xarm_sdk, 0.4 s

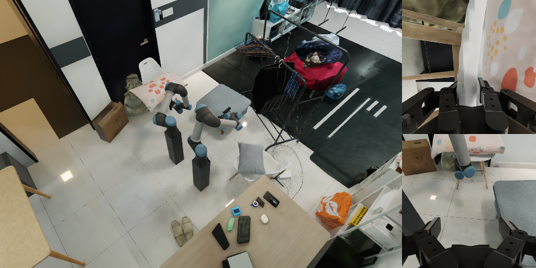R 499 -17 760, -9 81 -57, 99 10 -1, 82. L 386 867 420, 9 100 -1, 0 1 100, 20. Camera -817 -1176 2728, 39 45 -80, 75 -66 0
right.set_servo_cartesian([499.4, -17.1, 760.3, -179.3, -55.1, 95.4])
right.set_gripper_position(823)
left.set_servo_cartesian([385.8, 866.6, 419.6, 90.3, 0.0, 174.7])
left.set_gripper_position(196)

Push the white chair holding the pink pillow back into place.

right.set_servo_cartesian([499.2, -17.0, 760.5, -179.4, -55.0, 95.5])
right.set_gripper_position(824)
left.set_servo_cartesian([401.5, 870.1, 418.1, 90.3, 0.1, 174.9])
left.set_gripper_position(0)
